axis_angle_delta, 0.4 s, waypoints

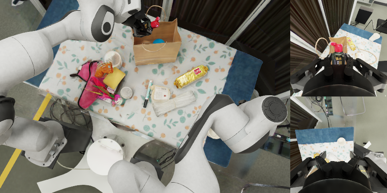R 356 -472 295, 0 0 -100, -100 3 0, 85. L 575 -27 326, 27 -50 -82, -88 -48 0, 46. Camera 149 -208 1248, 17 8 -98, 40 -92 -1

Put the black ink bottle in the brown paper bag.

right position: 0.0 0.0 0.0
left position: 0.8 -0.4 -0.3; rotation: -0.39 0.30 -0.87 0.9; gripper: 0.6
